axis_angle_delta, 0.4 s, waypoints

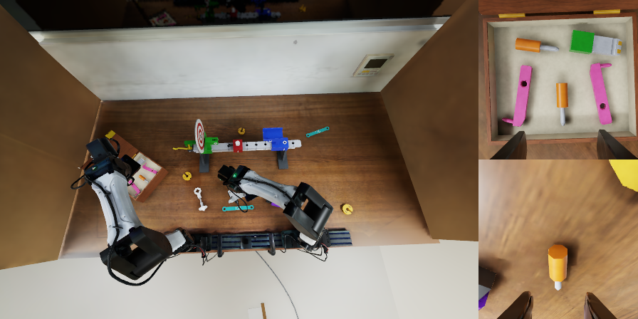R 216 -42 59, 14 -31 -94, 91 42 0, 30. L 270 452 196, 25 33 -91, 80 -59 0, 40. Camera 40 22 909, 35 0 -94, -3 -100 -1

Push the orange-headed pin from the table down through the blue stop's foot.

right position: 0.3 -1.2 -4.7; rotation: -0.20 0.43 -0.88 0.3; gripper: 2.9
left position: 0.0 0.0 0.0; gripper: 4.0
